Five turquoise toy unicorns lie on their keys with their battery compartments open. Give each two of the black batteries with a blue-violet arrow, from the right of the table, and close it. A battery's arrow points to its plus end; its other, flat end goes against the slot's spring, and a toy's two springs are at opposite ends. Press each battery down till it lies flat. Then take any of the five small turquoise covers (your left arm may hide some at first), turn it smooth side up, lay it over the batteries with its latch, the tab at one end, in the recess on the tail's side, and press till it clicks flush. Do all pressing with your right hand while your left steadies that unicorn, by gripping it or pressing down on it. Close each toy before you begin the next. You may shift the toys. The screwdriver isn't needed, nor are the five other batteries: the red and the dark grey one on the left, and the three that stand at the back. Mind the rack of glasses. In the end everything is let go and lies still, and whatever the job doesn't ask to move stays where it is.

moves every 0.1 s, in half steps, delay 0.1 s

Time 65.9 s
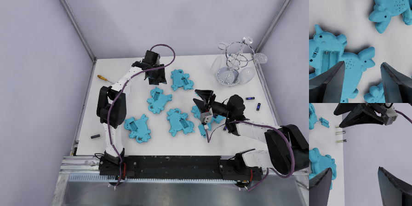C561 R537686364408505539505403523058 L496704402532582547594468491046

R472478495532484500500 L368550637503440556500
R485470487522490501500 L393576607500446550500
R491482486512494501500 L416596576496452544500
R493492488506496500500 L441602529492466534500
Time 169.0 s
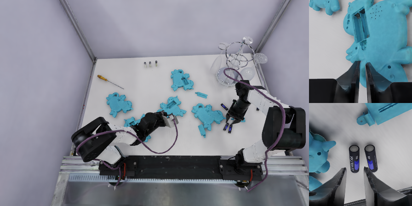C561 R589722342500600500582500442022 L501714357562536570535566434008

L498504498
R496512500 L500516496496496504500
R492522502 L502526496494492506500
R492532500 L500532496492492508500
R494538502 L500528498492494508500
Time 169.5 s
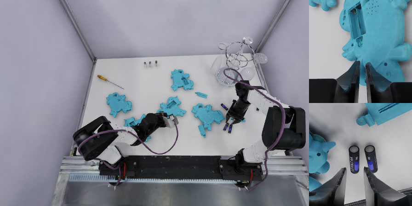C561 R589723341500600500582500442022 L500718356560539570535566433008

R494534502 L490532494490496510500
R494530506 L483546485485498517500
R494524506 L473560475479500523500
R494520506 L464576466473500527500
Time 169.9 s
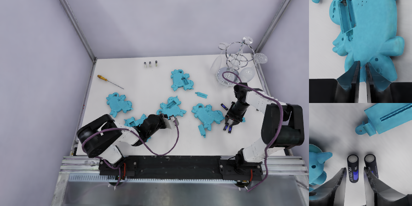C561 R589727341500600499582499442022 L499721356557543570534565432008

R494516504 L464576466473500527500
R494512502 L464576466475500527500
R494510502 L464574466475502527500
R494508500 L466572466475502527500
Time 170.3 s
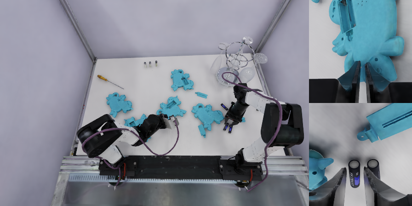C561 R589729342500600500582500442022 L499721356557543570534565432007

R494508500 L464574466475502527500
R494506498 L464574466475502527500
R496504498 L464572468475502527500
L464572466475502527500
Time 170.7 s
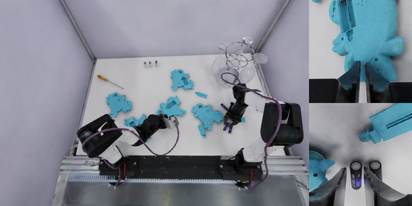C561 R588730342500600500582500442022 L499721356557543570534565432007

L464574466475502527500
L466572466475502527500
L464572468475502527500
L464572468475500527500
R502500500498500500477 L464572468475500527500
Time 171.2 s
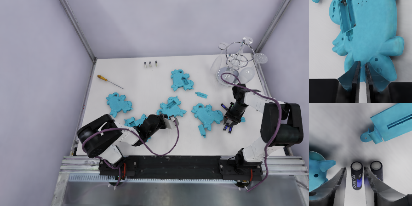C561 R588730342500600500582500442022 L499721356557543570534565432007

R502500500498500500477 L466572466475502527500
R500500500498500500486 L466572468475502525500
R502500500500500500487 L466572468475502527500
R502500500500498500487 L466572468475502527500
R500500500498498500487 L466572466475502527500
R499474488494502500490 L466572468475502527500
R499448478488504501490 L466572468475502527500
R482414491492512494490 L466572468475502527500
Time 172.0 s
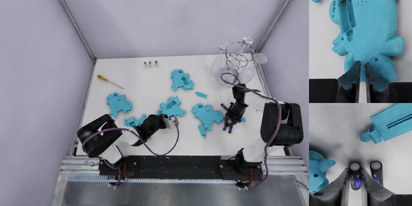C561 R588729341500600498582499442013 L499721356557543570534565432007

R464386510499520488490 L466572468475502527500
R418392536511524481490 L464572468475502527500
R382412546515528477490 L466570468475502527500
R360446549515530475490 L466572468475502527500
